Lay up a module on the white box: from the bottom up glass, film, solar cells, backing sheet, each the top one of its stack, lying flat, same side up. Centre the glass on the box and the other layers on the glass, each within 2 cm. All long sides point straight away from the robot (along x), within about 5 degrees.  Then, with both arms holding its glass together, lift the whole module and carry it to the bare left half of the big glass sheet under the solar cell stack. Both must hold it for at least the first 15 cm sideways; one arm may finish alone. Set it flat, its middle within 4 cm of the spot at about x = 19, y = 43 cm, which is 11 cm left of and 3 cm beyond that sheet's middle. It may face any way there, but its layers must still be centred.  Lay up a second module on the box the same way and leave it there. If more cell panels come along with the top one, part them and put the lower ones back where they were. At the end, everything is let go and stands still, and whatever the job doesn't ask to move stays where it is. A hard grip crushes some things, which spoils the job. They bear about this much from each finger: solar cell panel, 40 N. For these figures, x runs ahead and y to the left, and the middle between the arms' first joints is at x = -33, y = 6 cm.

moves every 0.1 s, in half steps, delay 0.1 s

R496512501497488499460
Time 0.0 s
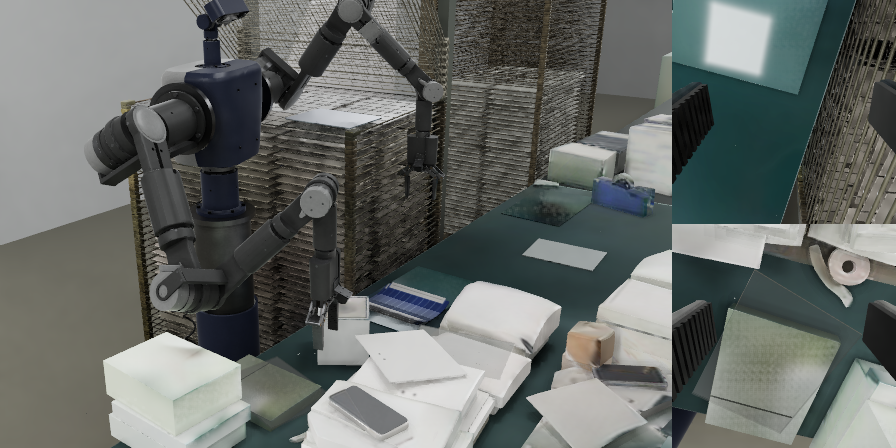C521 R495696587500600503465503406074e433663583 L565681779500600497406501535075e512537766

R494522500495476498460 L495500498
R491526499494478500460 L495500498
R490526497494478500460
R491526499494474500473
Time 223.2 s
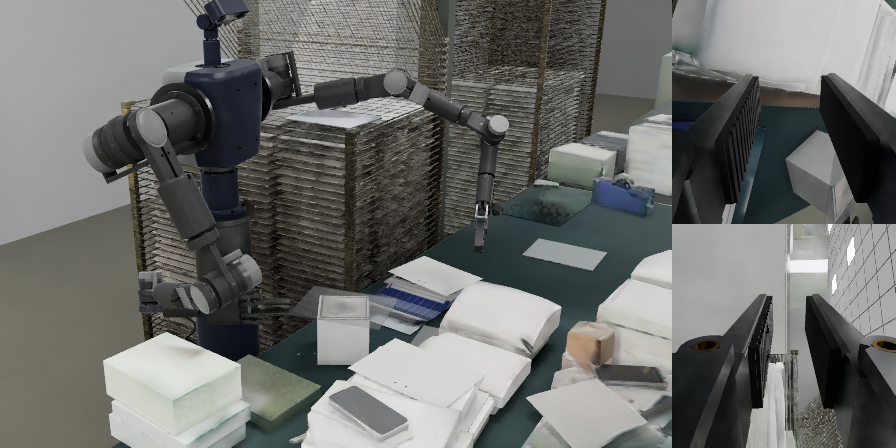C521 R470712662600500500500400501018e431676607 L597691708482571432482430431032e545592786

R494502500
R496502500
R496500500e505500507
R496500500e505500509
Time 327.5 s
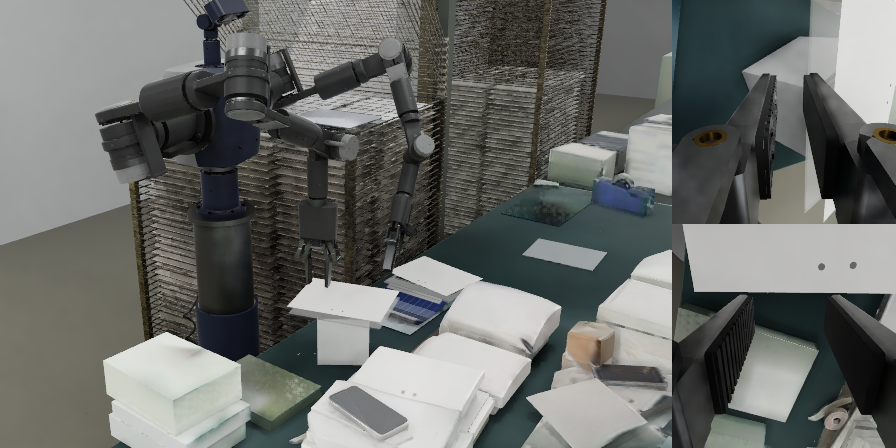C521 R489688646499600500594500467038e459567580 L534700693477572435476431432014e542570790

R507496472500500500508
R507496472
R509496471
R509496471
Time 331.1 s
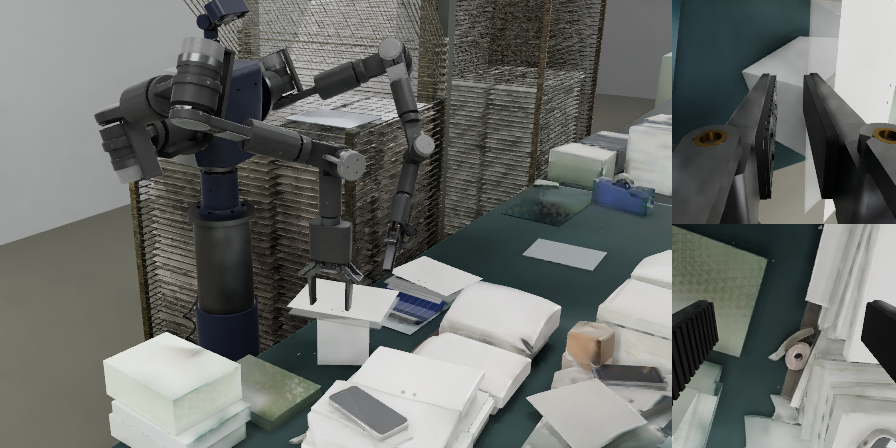C521 R496685605500600500594500467073e438566560 L534700693477572435476431432014e542570790

R500500494
R502500495
R502500495
R500500496
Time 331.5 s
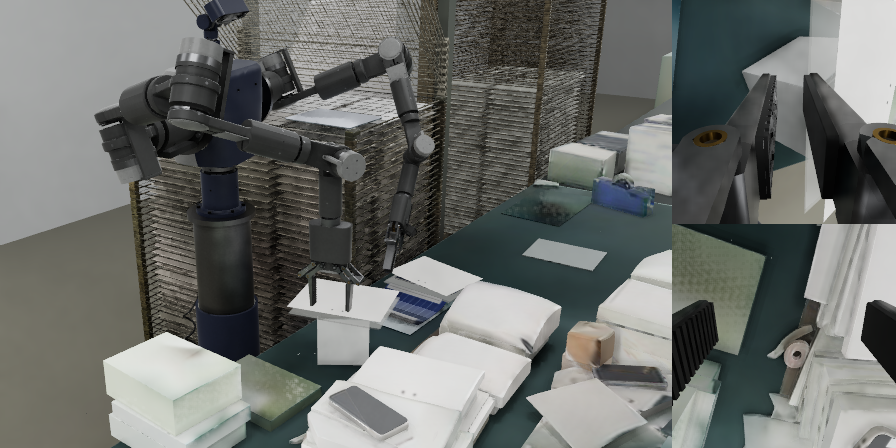C521 R497685604500600500594500467073e438567560 L534700693477572435476431432014e542570790

R500498496
R500498496
R500500496
R500500494
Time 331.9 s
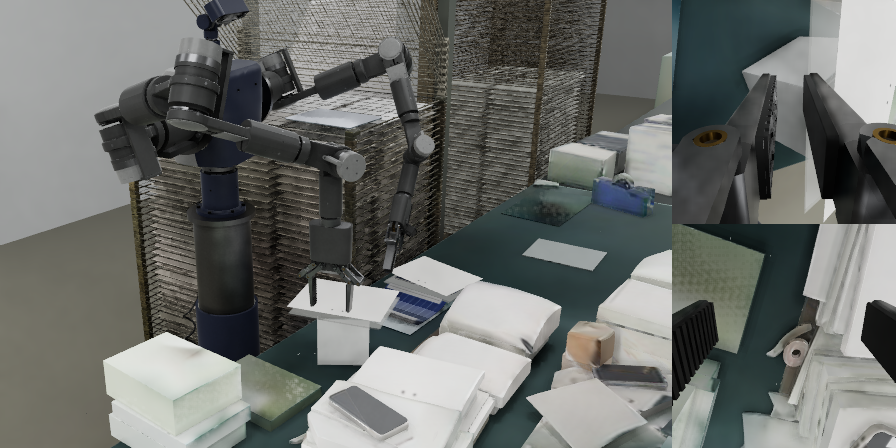C521 R497685603500600500594500467073e437567559 L534700693477572435476431432014e542570790

R500500494
R500500496
R501500497
hold
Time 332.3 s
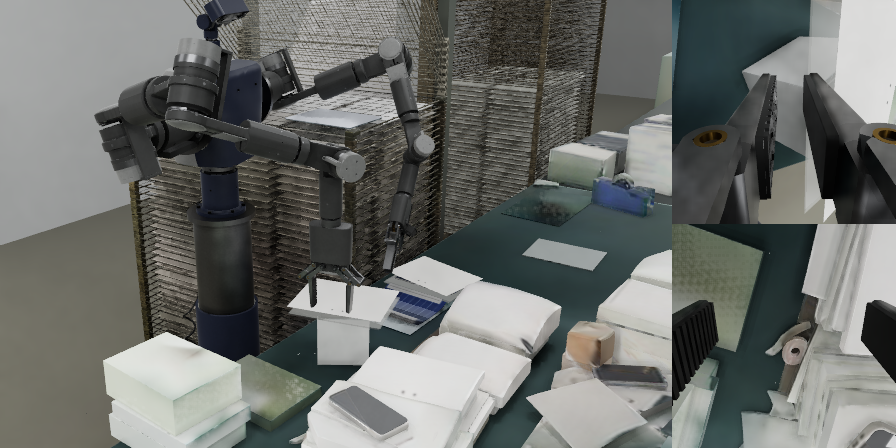C521 R497685602500600500594500467073e437567559 L534700693477572435476431432014e542570790

hold
hold
hold
hold
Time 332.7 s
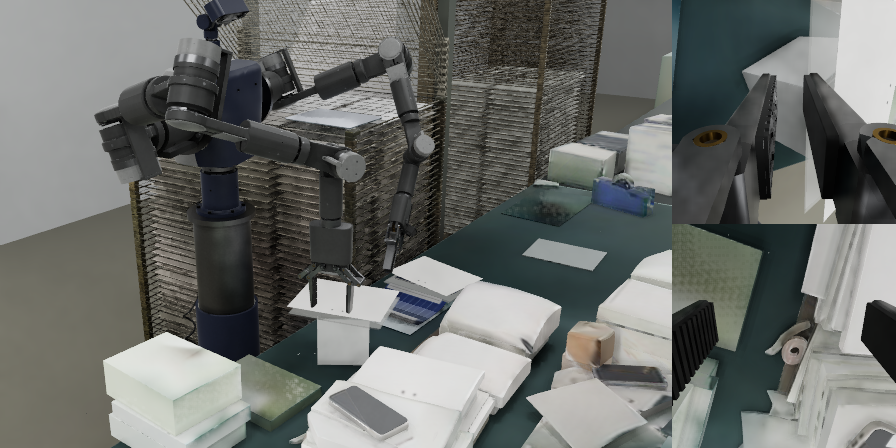C521 R497685602500600500594500466073e437567559 L534700693477572435476431432014e542570790

hold
hold
hold
hold
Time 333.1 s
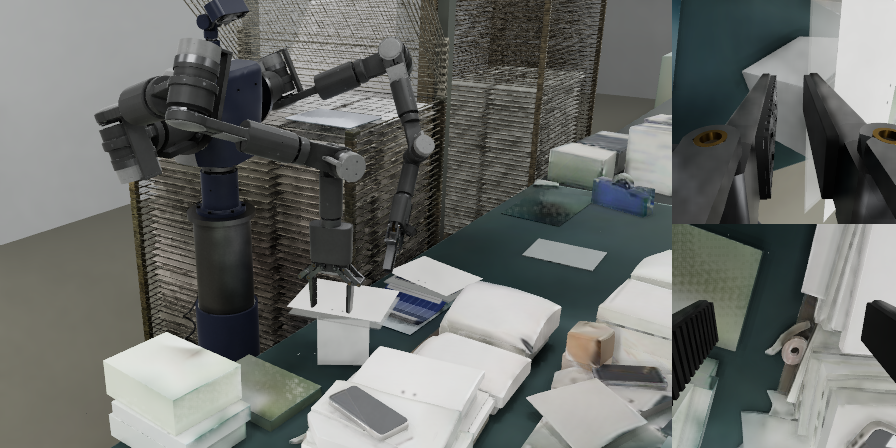C521 R497685602500600500594500467073e437567559 L534700693477572435476431432014e542570790

hold
hold
hold
hold
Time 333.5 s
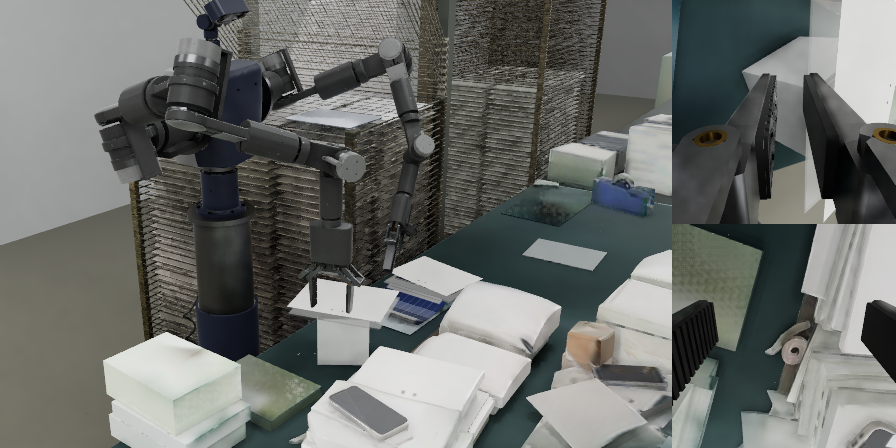C521 R497685602500600500594500467073e437567559 L534700693477572435476431432014e542570790

done
